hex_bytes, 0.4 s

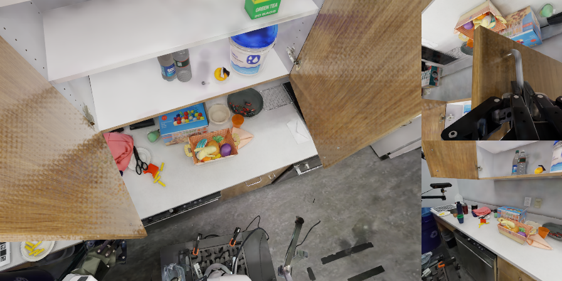R -279 764 15, 27 61 74, -94 -1 35, 10. Camera 1356, 0 92 39, 100 0 0

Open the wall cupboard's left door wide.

8488617A3821800815FFF
